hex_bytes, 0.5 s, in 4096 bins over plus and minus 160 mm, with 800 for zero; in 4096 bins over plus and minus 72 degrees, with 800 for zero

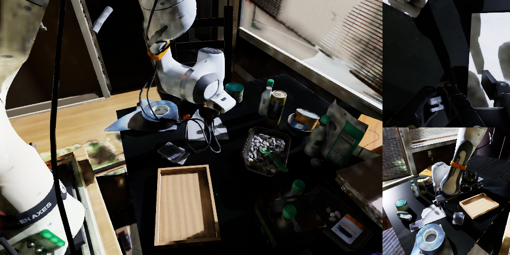R 48 606 649, -1 100 -1, -4 1 100, 40. Camera 623, -2 65 76, 100 3 0

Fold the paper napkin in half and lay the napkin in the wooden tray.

8018027FB8008008008CD
